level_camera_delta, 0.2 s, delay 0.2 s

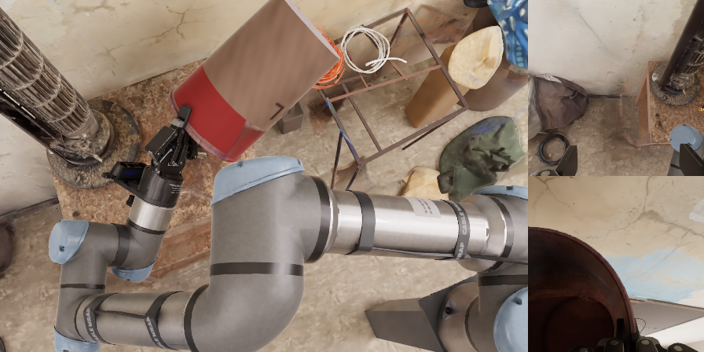R -139 845 344, 36 -40 84, -43 -87 -23, 7. L -479 539 26, -19 88 43, 93 1 38, 88. Camera 1050, 0 97 26, 100 0 0

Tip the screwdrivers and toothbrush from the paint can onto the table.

R607474505472508535493
